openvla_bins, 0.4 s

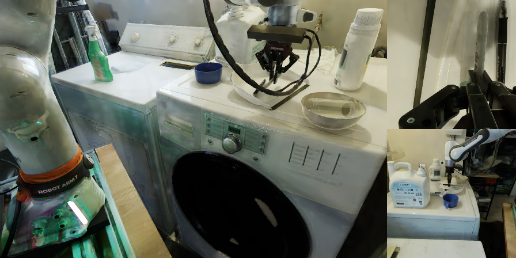R 261 -162 755, 7 82 56, -80 -29 52, 11. Camera 346, -7 -83 -56

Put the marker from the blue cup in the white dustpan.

129 134 132 129 128 129 0
